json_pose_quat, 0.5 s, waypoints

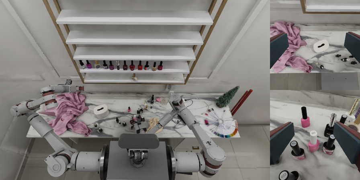R 418 2 123, 83 22 -51, 26 -97 0, 59. L 425 390 559, 57 -3 -82, 0 -100 3, 78. Camera -114 18 1359, 55 0 -83, 0 -100 1
{"right": {"position": [0.418, 0.002, 0.123], "rotation": [0.063, -0.860, -0.115, -0.493], "gripper": 0.059}, "left": {"position": [0.425, 0.390, 0.559], "rotation": [0.016, 0.954, 0.004, 0.301], "gripper": 0.078}}

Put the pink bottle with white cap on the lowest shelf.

{"right": {"position": [0.442, 0.011, 0.072], "rotation": [0.063, -0.857, -0.113, -0.498], "gripper": 0.028}, "left": {"rotation": [0.016, 0.954, 0.003, 0.300]}}
